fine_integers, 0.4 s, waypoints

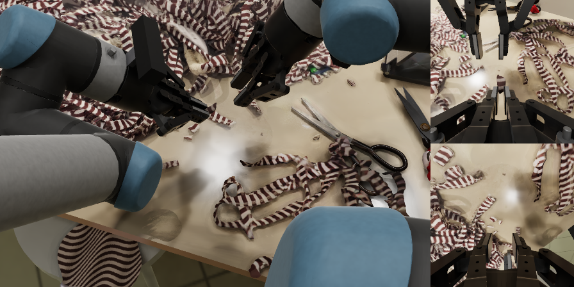R 646 108 125, -25 45 -86, -90 -42 4, 27. L 595 167 111, 34 -62 -71, -88 -48 0, 8. Camera 163 -2 768, 50 16 -85, 31 -95 0
64647,10772,12500,-23631,15190,6787,2735,59497,16743,11090,22262,-13197,9261,789

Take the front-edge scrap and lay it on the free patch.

61877,12713,13884,-23546,13915,7436,2747,59505,16742,11099,22260,-13199,9268,0
